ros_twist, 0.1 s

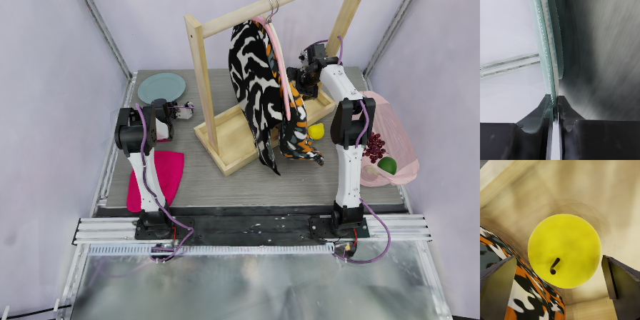R 534 -187 83, 43 31 -85, 4 -95 -32, 86. L 545 394 36, 93 14 -35, -34 -4 -94, 3. Camera -193 33 902, 46 1 -89, 0 -100 -1

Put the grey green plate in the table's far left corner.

right_twist: {linear: {x: -0.003, y: -0.003, z: -0.029}, angular: {x: -0.03, y: 0.04, z: 0.02}}
right_gripper: {position: 0.086}
left_twist: {linear: {x: -0.002, y: -0.001, z: -0.004}, angular: {x: 0.00, y: 0.00, z: 0.00}}
left_gripper: {position: 0.000}
